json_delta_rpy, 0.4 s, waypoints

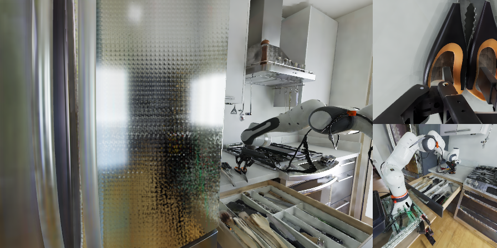R 791 -23 20, 22 11 -97, 47 86 20, 33. Camera -46 730 429, 93 -35 -9, -35 -94 3

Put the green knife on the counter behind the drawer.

{"arm": {"position": {"x": -17.3, "y": -6.5, "z": 45.7}, "rotation": {"roll": -0.4, "pitch": 0.4, "yaw": 1.0}, "grip": 0.20}}
